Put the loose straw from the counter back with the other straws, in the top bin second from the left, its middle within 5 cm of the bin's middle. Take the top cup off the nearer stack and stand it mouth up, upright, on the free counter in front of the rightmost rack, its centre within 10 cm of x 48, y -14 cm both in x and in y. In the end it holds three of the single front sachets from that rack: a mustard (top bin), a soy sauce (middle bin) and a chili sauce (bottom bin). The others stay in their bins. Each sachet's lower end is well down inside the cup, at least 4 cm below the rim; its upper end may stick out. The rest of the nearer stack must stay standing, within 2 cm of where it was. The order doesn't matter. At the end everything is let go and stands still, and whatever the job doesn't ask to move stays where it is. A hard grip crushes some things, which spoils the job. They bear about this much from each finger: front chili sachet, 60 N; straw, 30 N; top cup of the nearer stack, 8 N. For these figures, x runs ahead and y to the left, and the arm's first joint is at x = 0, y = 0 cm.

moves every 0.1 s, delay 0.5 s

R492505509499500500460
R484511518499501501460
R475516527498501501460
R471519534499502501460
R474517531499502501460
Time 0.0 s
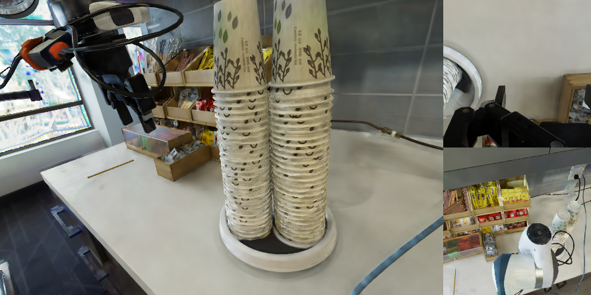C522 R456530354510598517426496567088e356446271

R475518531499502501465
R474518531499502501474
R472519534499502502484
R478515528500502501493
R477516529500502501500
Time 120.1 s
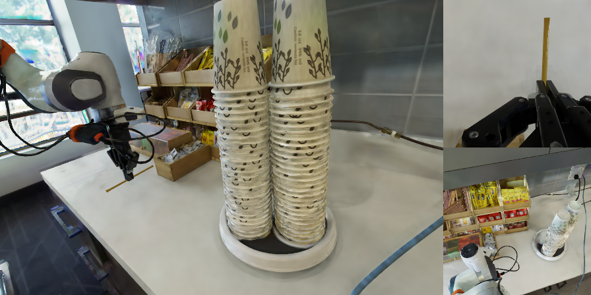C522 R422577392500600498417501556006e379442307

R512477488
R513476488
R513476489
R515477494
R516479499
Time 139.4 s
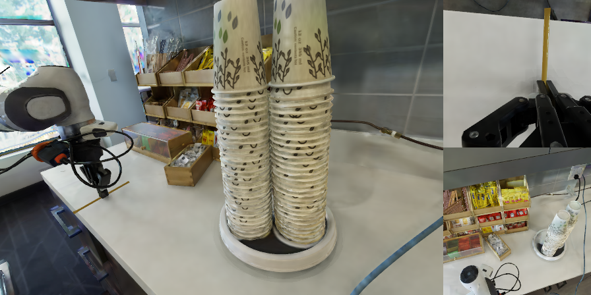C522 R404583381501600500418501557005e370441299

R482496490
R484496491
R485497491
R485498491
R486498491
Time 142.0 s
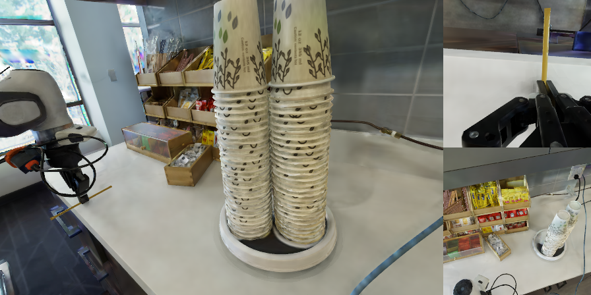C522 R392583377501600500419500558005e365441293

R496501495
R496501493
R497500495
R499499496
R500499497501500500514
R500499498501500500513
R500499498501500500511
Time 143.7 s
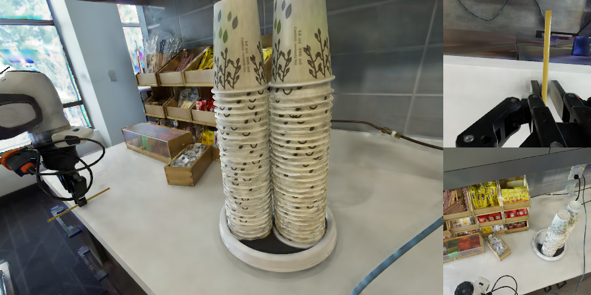C522 R391584375500600501419500558018e364442291

R494498491
R492498488
R492498486
R491498485
R492498485
R492498485
R494498488
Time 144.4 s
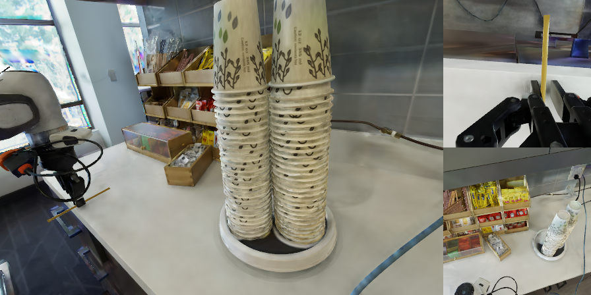C522 R390584374500600501419499558018e363442289

R496500491
R497502493
R498504495
R498506497
R499507499
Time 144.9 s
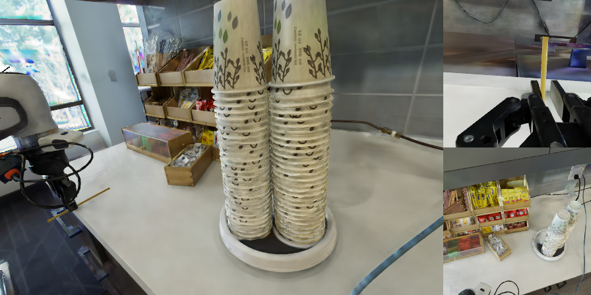C522 R387584370500600502418499558018e361442284

R499508500
R498507501
R498506501
R498505501
R498504502
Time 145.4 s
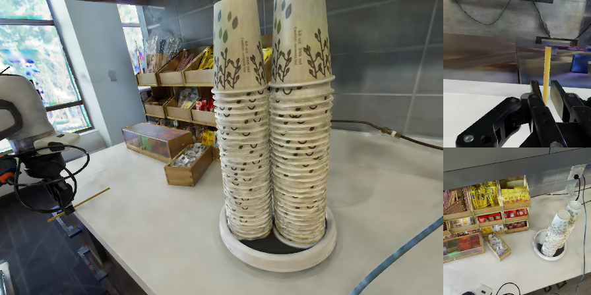C522 R386584368500600501418500558018e360443282

R498504502
R498504502
R499502502
R499501502
R499499503
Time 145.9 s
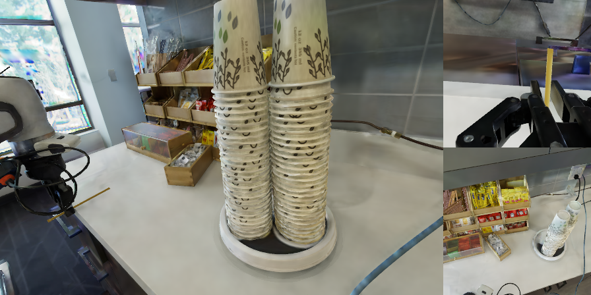C522 R386586368501600501418500558018e361443284

R500499502
hold
hold
hold
hold
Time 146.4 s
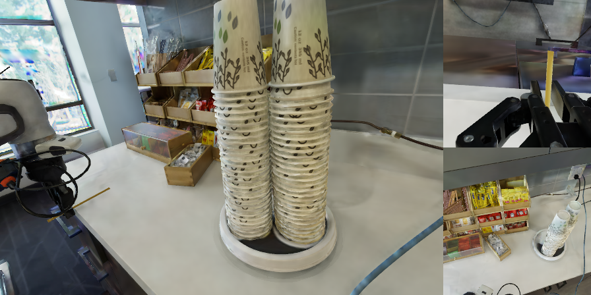C522 R386587368500600501418500558018e362442285

hold
R501499499499500500486
R501499499499500500486
R501499499499500500490
hold
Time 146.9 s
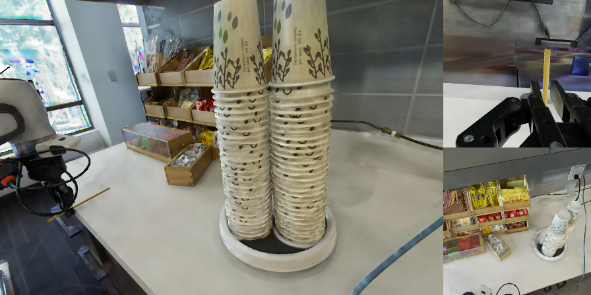C522 R386587368500600501418500558018e362442285

hold
hold
hold
hold
hold
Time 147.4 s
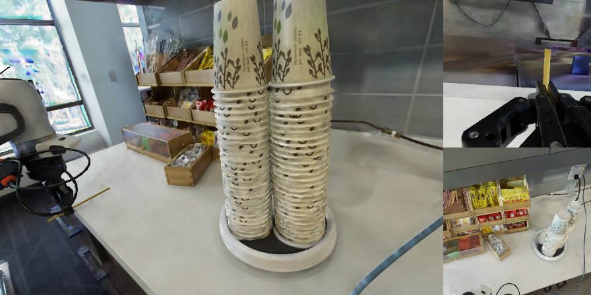C522 R386586369500600501419500558006e362442285

hold
hold
hold
hold
hold
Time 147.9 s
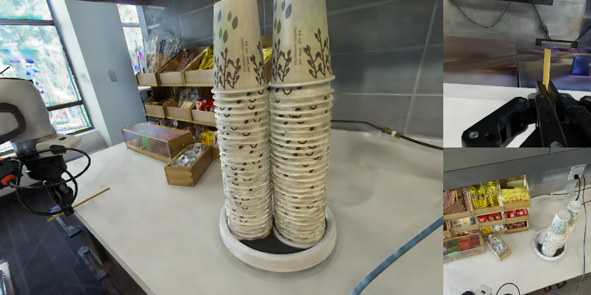C522 R386586368500600500418500558006e361442285

R501496500
R501492500
R501488500
R501484501
R504485505
R507486508
R510490513
R513493516
R514496519
R513499520
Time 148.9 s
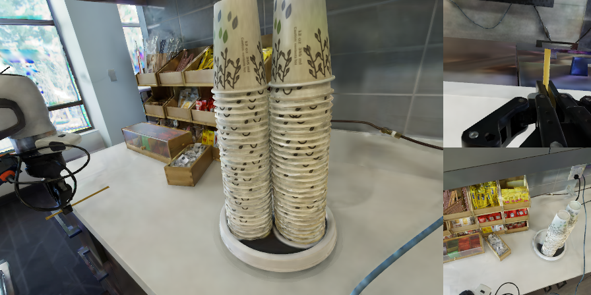C522 R386583369500600499418500558006e360443284

R513501522
R513501522
R513501523
R513502523
R513502523
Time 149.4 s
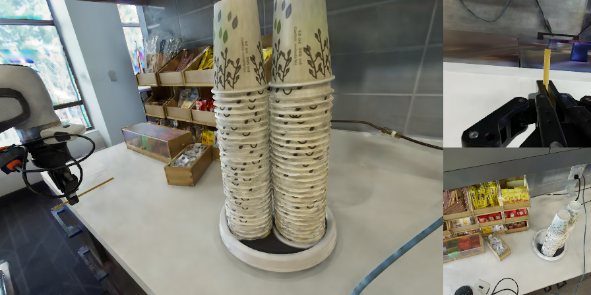C522 R390580373502600500419501558006e360443285

R513502523
R513502524
R514501524
R514501523
R513502522
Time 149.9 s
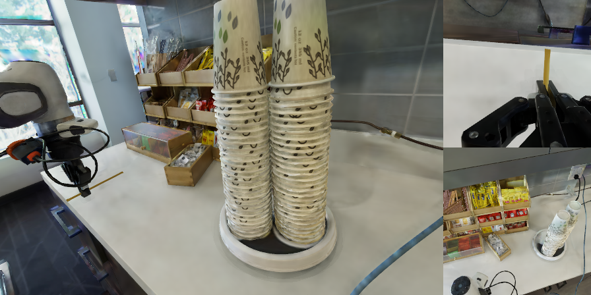C522 R395579380502600500418501558006e364442292

R509502517
R507503515
R506503513
R506502512
R505502510
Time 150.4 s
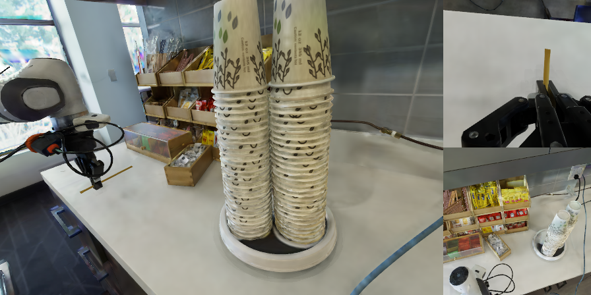C522 R400578387501600500418501558006e368441298

R505502510
R505502510
R506502510
R504502508
R503502505
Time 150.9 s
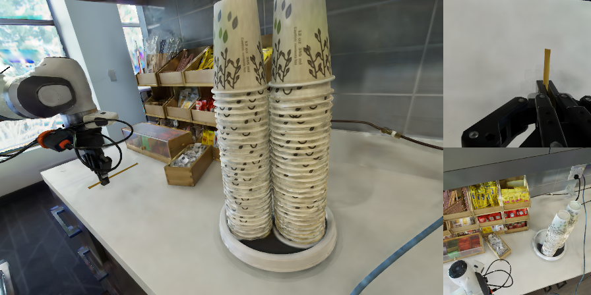C522 R403578392501600500418501558006e372442303

R501502503
R500502502
R500502502
R500502502
R500502502
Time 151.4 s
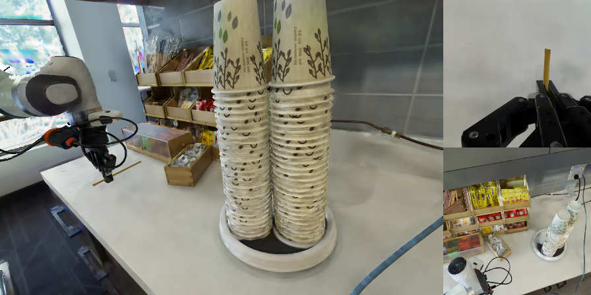C522 R404578394501600500418500558006e374442305

R499502502
R498501502
R498500501
R498500501
hold
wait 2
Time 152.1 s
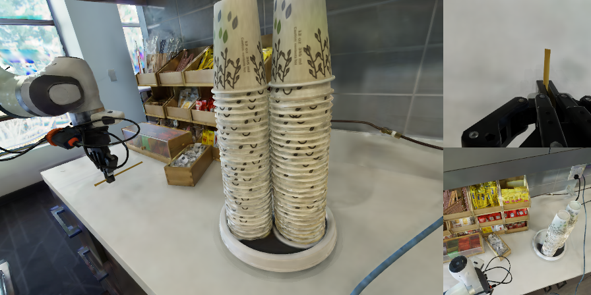C522 R405579394500600500419500558006e374442306

hold
hold
R502493502503499497494
R503487504505497495514
R504479506508495492500
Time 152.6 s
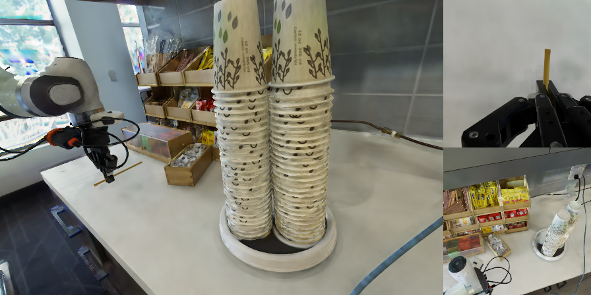C522 R404579395500600500419500558006e374442306

R505473506510493490496
R505469503511492489490
R505468501511492488488
R505469500511491488500
R505469500511491488500
R505470499510490488500
R505471499510490488500
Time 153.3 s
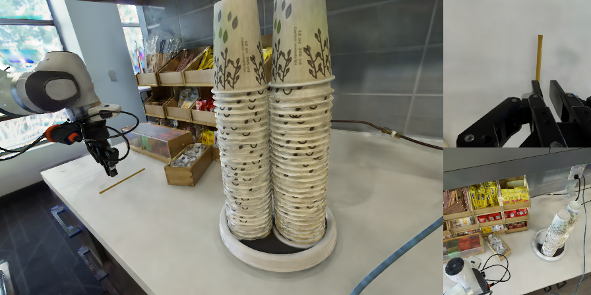C522 R406573399507599507416502554007e372442302

R504476498509491489495
R503480497507493490514
R502488496505495493500
R501494495503496495500
R501498495502497497493
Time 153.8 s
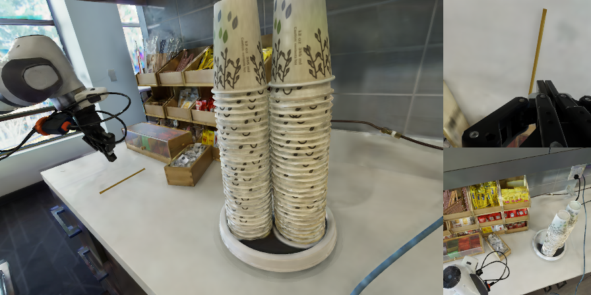C522 R409561402519596521412507547005e365441293

R501500495501497498486
R501500495501497498488
R501500496501498498500
R501500496
R501499496
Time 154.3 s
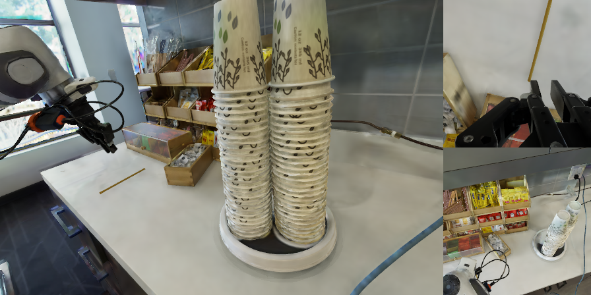C522 R409557403524593527410510543017e361442287

R502499498
R502499499
hold
hold
hold
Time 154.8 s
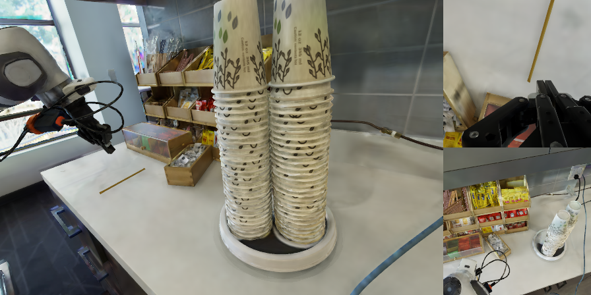C522 R409557402524593528410511542005e361442287

hold
R500509502496502504515
R501518503493504507515
R502533505488508512512
R503544509484511517500
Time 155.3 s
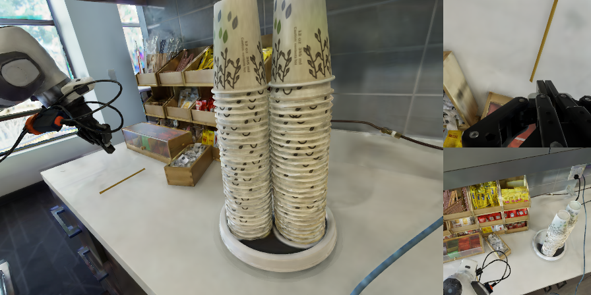C522 R409556401525592529410512542005e360442286

R503548513482513519500
R503550515482513520500
R503543515484512517500
R503535514487510514500
R502522511491507509500
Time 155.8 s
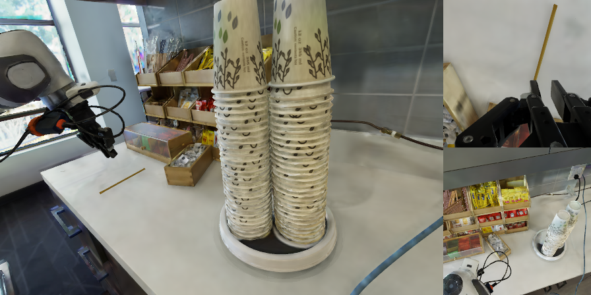C522 R410562400519596521411508546020e364442292

R501512508494505505500
R501505504496504503500
R500501502497503502500
R501500500497503501500
R501501500497503501500
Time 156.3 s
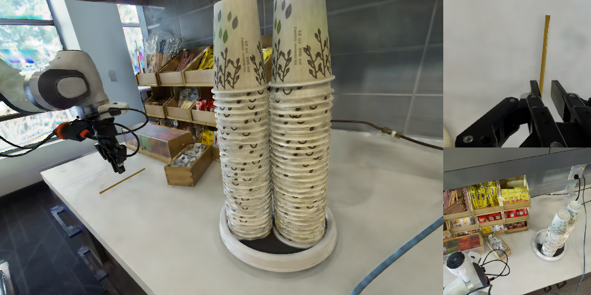C522 R410576403502600504416500554020e376442308

R501501500497502501500
R500502501
R500502501
R499502501
hold
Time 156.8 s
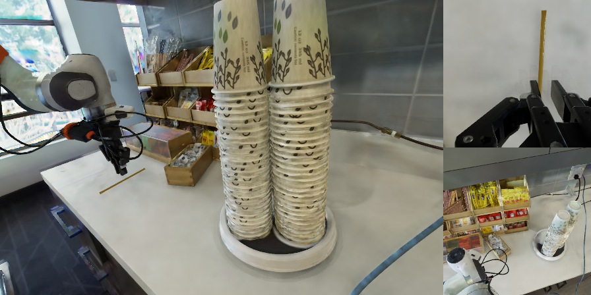C522 R411577404500600502417499556020e379443312

hold
hold
hold
R500504500
R500508500
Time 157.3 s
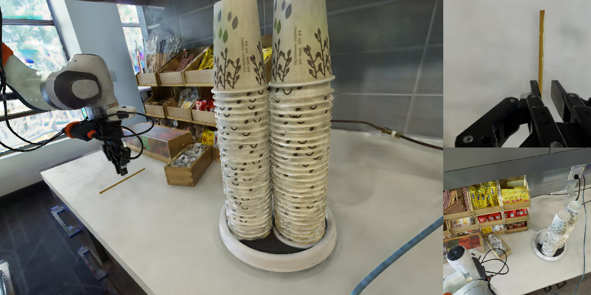C522 R410578404499600500418499557020e380444313

R499512500
R499511501
R499511502
R500511503
R500509503
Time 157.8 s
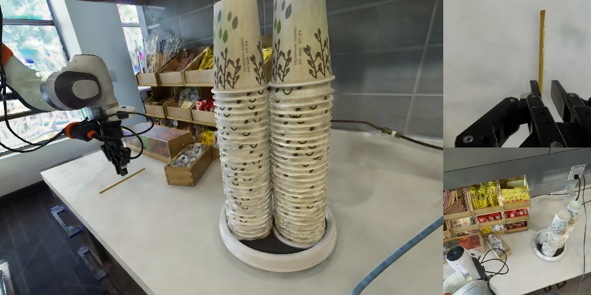C522 R411578404500600499418500557020e381444313

R500508503
R500507503
R500507502
R501508502
R501506502
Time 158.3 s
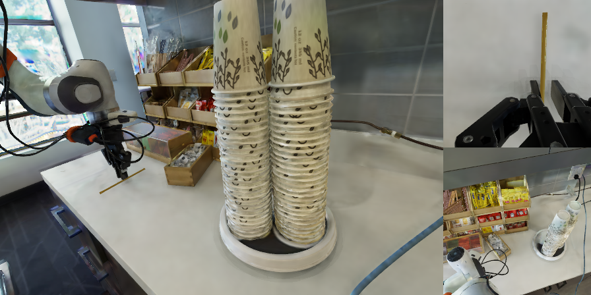C522 R410581403499600498418501557020e382444315

R500505502
R500503502502500499485
R500502502502500499485
R500502502502500499488
R500502502
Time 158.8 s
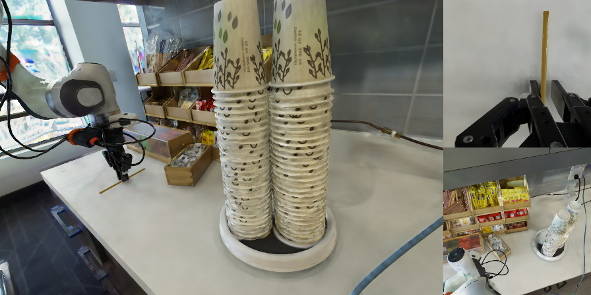C522 R410583403499600498418501557020e383445316

R500502501
R499502500
R499502499
R499502498
R499502497
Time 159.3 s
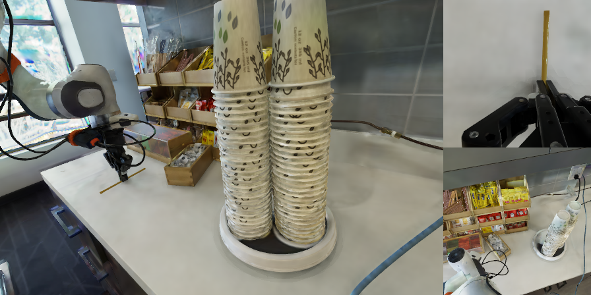C522 R410584404500600499418501557005e383445317

R499502497
R499502497
R499502497
R499502497
R499502497
